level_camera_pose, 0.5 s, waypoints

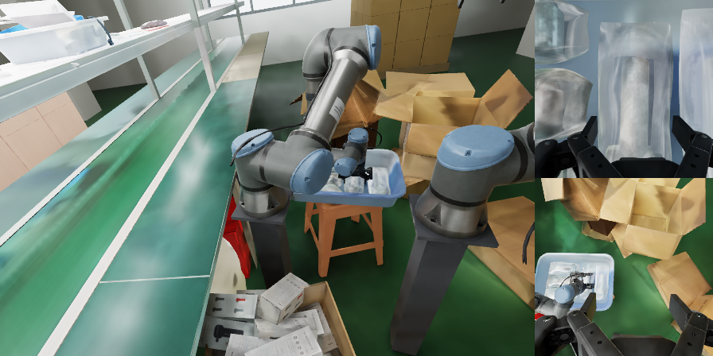R 548 109 819, 12 87 48, 96 1 -26, 87. L 306 799 989, 7 96 26, 97 0 -26, 88. Camera 543, -8 58 81, 99 14 0
R637527455512587548596501474087 L576700497507596526597500474088

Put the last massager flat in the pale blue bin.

L569660501506597522597500474088
